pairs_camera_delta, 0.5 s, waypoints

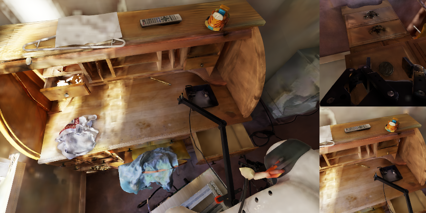R 515 340 912, -32 -10 94, -95 4 -32, 62. Camera 1026, 0 -49 -87

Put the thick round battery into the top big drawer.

position x=-25 y=-78 z=-94 rotation rx=-3.0 ry=+1.6 rz=+0.4 grip=-1
